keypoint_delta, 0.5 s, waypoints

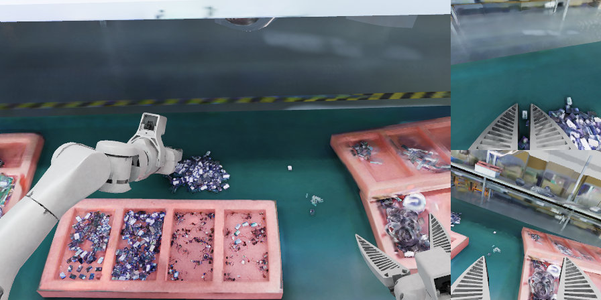R 295 632 358, -2 37 93, 94 -31 15, 119. L -143 777 676, 18 70 69, 97 0 -25, 16. Camera 796, -1 75 66, 100 1 0

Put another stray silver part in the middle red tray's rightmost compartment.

L500504500505500499496500501
